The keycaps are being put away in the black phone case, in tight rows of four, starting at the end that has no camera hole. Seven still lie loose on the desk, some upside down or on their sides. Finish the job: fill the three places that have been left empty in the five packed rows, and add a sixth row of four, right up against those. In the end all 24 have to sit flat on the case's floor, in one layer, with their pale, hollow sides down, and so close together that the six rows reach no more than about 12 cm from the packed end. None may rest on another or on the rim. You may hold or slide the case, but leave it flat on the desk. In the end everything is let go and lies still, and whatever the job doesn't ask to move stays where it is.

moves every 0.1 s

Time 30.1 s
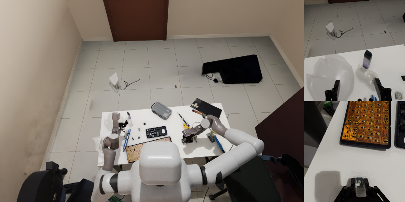C557 R548823356441577477464500593017e621725315 L431796389503557582600501496071e412785261

R503503500492503517500
R503504500493502517500
R503505500493502517500
R503507499494502514500
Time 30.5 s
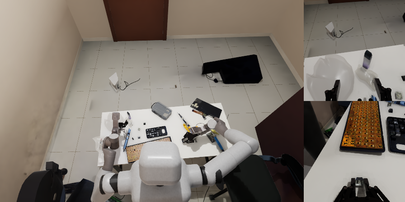C557 R548822356424559473467499594017e618730318 L431796389503557582600501496071e412785261

R503509499495501510500
R501507499497500505500
R500506499
R499502500500500500515
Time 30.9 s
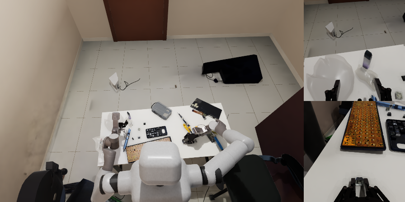C557 R549825356419550472467500594018e615735321 L431796389503557582600501496071e412785261

R500500500500500500515
R500500500500500500510
hold
hold
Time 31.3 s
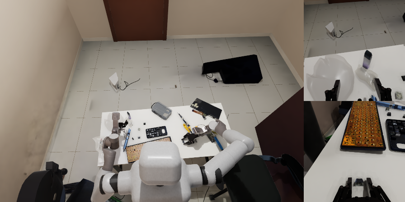C557 R549825356418550472467500595030e616734320 L431796389503557582600501496071e412785261

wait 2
R500499500503500493500
R500498500506500485500
R499497500507500483500
R500497500506500483500
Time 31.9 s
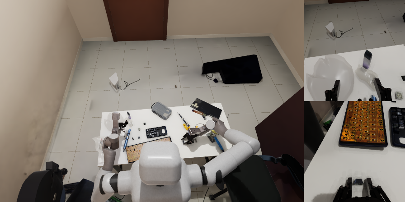C557 R549826356429566475468500595030e619729317 L431796389503557582600501496071e412785261

R499497499506500483500
R499497499507499483500
R499497499507499483500
R498497499507499484500e503496495
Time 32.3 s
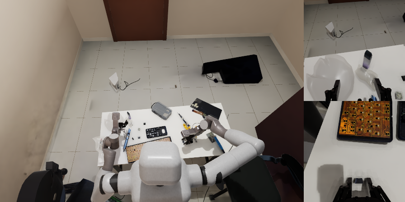C557 R550826356452586483468501595030e621723314 L431796389503557582600501496071e412785261

R496497499507499484500e501498499
R496497498506500484500
R495498498506499484500
R495498500507499483500
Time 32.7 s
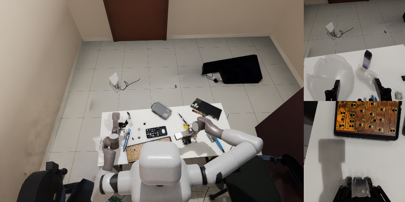C557 R550826356476597491469501595030e620722317 L431796389503557582600501496071e412785261

R496499498507498483500
R496499497506498483500
R497499498506499483500
R496499498506498483500
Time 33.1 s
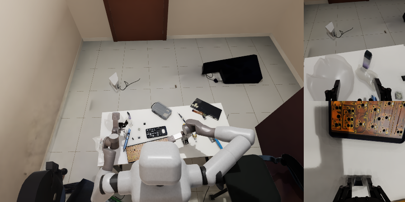C557 R550825357499600499470500595030e614721325 L431796389503557582600501496071e412785261

R497500497506498483500
R497501498506498483500e467503529
R497501498503498490500
R496501497
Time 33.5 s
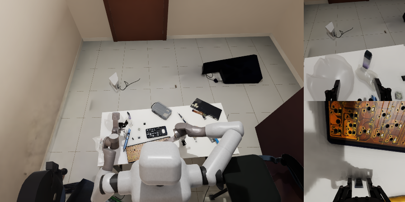C557 R549826356520598506468501595030e604721335 L431796389503557582600501496071e412785261

hold
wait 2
R500492500
R500484500
R503487501501500499500
